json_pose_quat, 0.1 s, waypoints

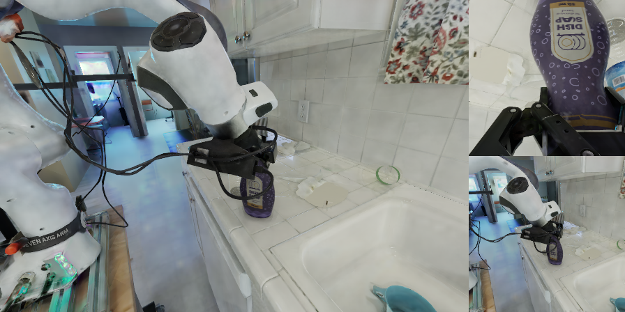R 492 -234 166, 56 31 -77, -47 88 1, 61. Camera 217 -602 376, 46 80 -38, 85 -52 -7
{"arm": {"position": [0.492, -0.234, 0.166], "rotation": [0.329, -0.226, 0.913, 0.086], "gripper": 0.061}}

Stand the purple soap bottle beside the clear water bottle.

{"arm": {"position": [0.493, -0.237, 0.167], "rotation": [0.327, -0.224, 0.914, 0.082], "gripper": 0.021}}
